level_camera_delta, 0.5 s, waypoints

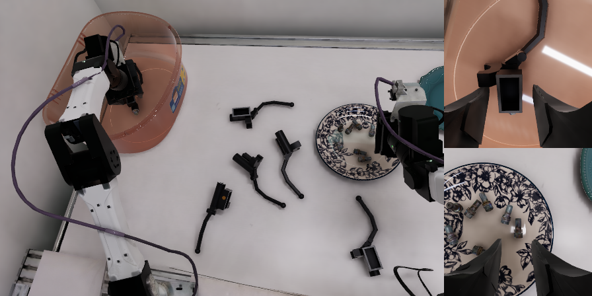R 264 799 375, 1 62 78, 100 -1 -1, 34. L -417 833 577, -13 88 45, 96 1 27, 51. Camera 876, -15 90 42, 99 16 0

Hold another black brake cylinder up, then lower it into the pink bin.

R502523507500500500501 L503453486499499500501
